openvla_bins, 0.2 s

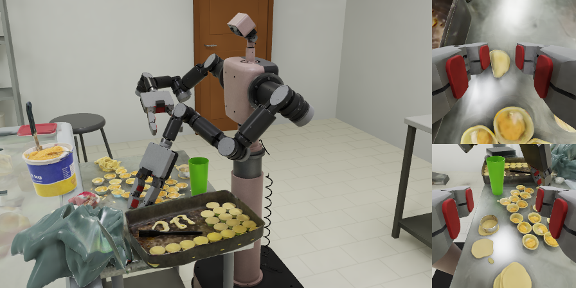R -217 -64 2051, 32 68 -66, -94 14 -31, 106. L -303 252 1722, -40 92 -6, -66 -24 72, 47. Base. Camera 845, 0 -94 -34

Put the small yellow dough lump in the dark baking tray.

128 128 128 128 128 128 254 128 128 128 128 128 128 111 128 128 128
